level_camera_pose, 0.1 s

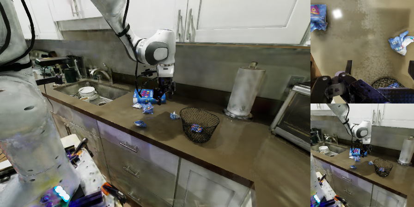R 57 306 635, 5 99 9, 72 -10 68, 87. Camera 448, 1 45 89, 100 -1 0
R514576409505599509572490568087

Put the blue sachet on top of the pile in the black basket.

R509578415504600507578492563088
